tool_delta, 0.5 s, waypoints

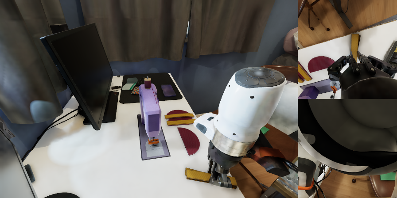R 193 439 210, 0 100 0, -18 0 -98, 26. Camera 460, -1 55 83, 100 2 0

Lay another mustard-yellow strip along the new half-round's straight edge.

R500499466500500503489
